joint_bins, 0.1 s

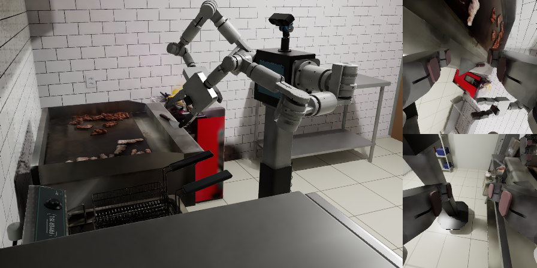R joints 49 73 51 99 -131 -94 20, 278 -285 491, 1 85 -53, 100 -2 -1, 101. L joints -4 76 -16 -86 -92 58 -94, 597 -76 508, 24 -70 -67, 22 -63 74, 102. Torso joints 338. Base. Camera 1327 1589 1069, -44 -83 -34, -89 46 0

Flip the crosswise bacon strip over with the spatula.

128 128 128 128 128 128 128 255 128 128 128 128 128 128 128 255 128 132 126 129
